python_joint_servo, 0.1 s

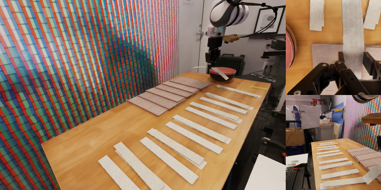R joints -29 18 12 -117 -3 135 -16, 569 -178 153, 1 2 -100, 0 100 2, 33. Camera 187 673 396, 71 -56 -43, -65 -76 -9
arm.servo_j([-0.509, 0.314, 0.207, -2.037, -0.050, 2.361, -0.271])
arm.gripper.move(0.033)

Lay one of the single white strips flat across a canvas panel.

arm.servo_j([-0.437, 0.624, 0.192, -1.581, -0.091, 2.195, -0.212])
arm.gripper.move(0.000)
